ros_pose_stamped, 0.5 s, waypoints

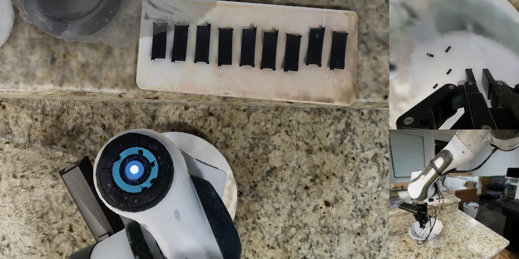R 566 279 33, -1 0 -100, 87 49 0, 17. Camera 554 222 803, 12 1 -99, 3 -100 -1
pose: {position: {x: 0.5661, y: 0.2791, z: 0.0327}, orientation: {x: -0.507, y: -0.862, z: 0.001, w: 0.003}}
gripper: {position: 0.0165}

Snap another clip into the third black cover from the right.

pose: {position: {x: 0.5586, y: 0.2750, z: 0.0249}, orientation: {x: -0.523, y: -0.853, z: 0.003, w: 0.002}}
gripper: {position: 0.0161}
